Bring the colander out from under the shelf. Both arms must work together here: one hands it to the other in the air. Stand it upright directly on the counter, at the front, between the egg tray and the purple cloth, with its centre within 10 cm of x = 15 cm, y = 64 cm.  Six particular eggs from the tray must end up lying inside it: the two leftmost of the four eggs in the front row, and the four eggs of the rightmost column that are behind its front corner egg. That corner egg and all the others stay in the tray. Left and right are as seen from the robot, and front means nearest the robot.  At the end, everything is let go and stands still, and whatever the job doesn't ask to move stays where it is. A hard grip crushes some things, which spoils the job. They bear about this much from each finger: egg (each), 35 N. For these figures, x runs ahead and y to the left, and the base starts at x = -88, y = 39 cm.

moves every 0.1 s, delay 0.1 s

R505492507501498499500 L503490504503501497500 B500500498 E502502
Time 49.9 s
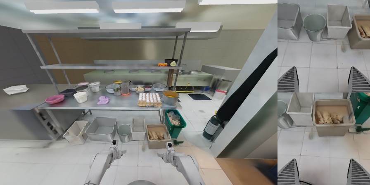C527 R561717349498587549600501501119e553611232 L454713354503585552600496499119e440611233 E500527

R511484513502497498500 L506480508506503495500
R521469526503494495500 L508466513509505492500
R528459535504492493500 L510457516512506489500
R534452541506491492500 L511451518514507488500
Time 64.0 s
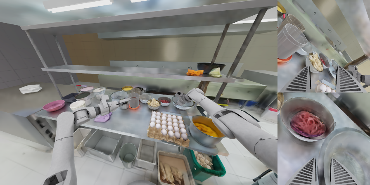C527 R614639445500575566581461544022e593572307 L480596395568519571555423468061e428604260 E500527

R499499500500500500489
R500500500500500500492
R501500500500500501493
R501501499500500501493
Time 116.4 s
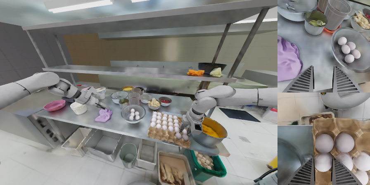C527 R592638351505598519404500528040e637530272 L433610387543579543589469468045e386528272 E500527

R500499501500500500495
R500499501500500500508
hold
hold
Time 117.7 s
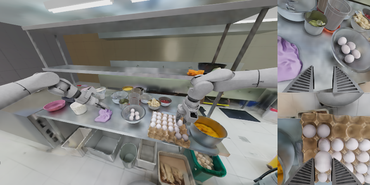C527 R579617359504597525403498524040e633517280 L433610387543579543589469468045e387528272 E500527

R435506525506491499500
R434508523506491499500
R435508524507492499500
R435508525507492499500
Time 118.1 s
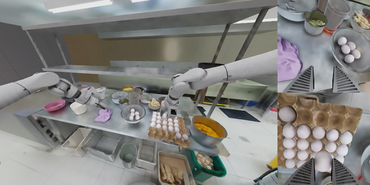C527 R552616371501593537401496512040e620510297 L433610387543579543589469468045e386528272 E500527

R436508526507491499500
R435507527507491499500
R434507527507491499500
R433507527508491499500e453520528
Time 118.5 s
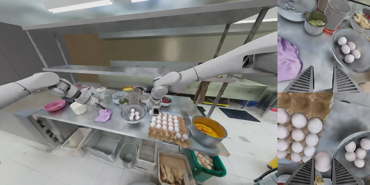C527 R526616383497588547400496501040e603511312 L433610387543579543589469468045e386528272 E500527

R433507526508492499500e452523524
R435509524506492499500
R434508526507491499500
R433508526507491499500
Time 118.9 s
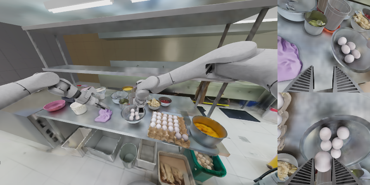C527 R500616396492582557401498489040e583518320 L433610387543579543589469468045e386528272 E500527

R438519521506492500500
R444529518505493500500
R466544508502496499500
R484553500
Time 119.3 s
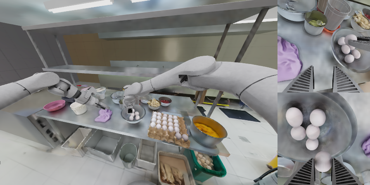C527 R477623406486576563402499480040e565528323 L433610387543579543589469468045e386528272 E500527

R493544497e490535497
R496532497e496527497
R499520496499500500516
R499510496500499500516
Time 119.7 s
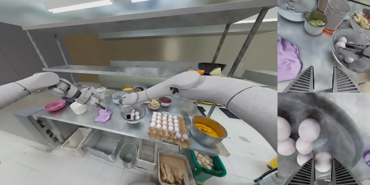C527 R474637407486577563402500479043e559539322 L433610387543579543589469468045e386528272 E500527

R500505498500499500510
R500505497
R501504498
R501504498
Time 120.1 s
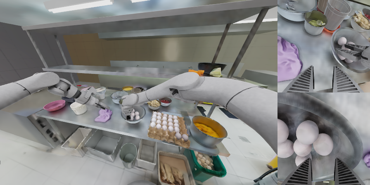C527 R474638406486576563402499478054e559540322 L433610387543579543589469468045e386528272 E500527

R501503499
R501502499
hold
hold
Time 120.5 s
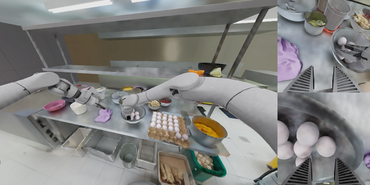C527 R474638406486576563402500478054e559540322 L433610387543579543589469468045e386528272 E500527

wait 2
R500489500
R500477500
R502456500
R505442499
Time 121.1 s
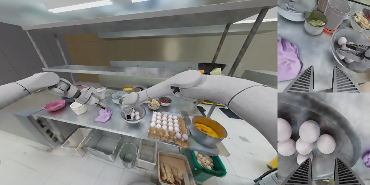C527 R474634405486577562403500478054e562536322 L433610387543579543589469468045e386528272 E500527

R523447493
R540459485
R553473479501502501505
R560483477501502501505e563484488
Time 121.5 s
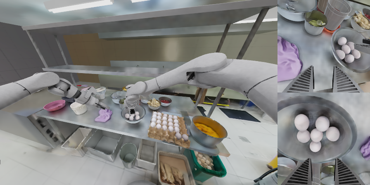C527 R485617399485577562403500477055e575524322 L433610387543579543589469468045e386528272 E500527

R561487476501501501506e564489482
R562489475
R561488475501502501505
R561486475
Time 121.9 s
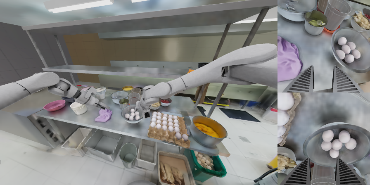C527 R509615388486577562403500477061e600519314 L433610387543579543589469468045e386528272 E500527

R560486476501501501505
R559486475
R554486477
R548485480e543517443
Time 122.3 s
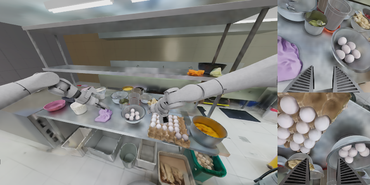C527 R534613376486577562403500478066e622517298 L433610387543579543589469468045e387528272 E500527

R535487487e529518455
R526493491
R512493498
R503494501
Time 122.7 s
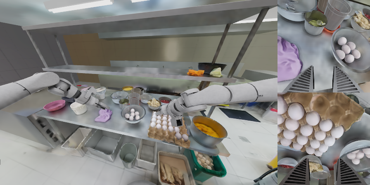C527 R547610370486577563402500478066e633523281 L433610387543579543589469468045e387528272 E500527

R500496502
R500497502
R500498502
R500498502
R500498501
R500498501
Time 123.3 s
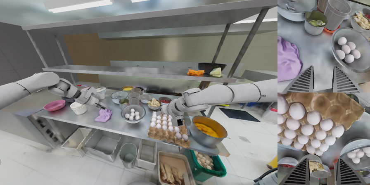C527 R548609370486576563402499478066e634523280 L433610387543579543589469468045e387528272 E500527

hold
hold
hold
hold
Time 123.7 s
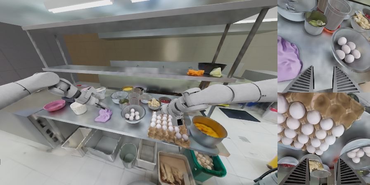C527 R548609371486576563402499478066e634523280 L433610387543579543589469468045e387528272 E500527

hold
hold
hold
hold
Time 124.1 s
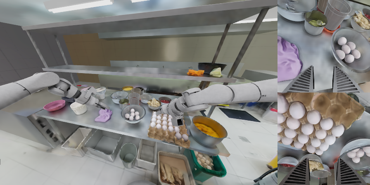C527 R548609371486576563402499478066e634523280 L433610387543579543589469468045e387528272 E500527

hold
hold
hold
hold
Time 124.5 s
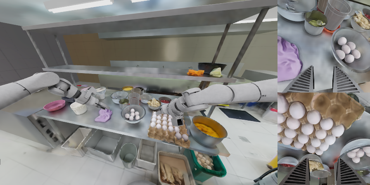C527 R548609371486576563402499478066e634523280 L433610387543579543589469468045e387528272 E500527

done
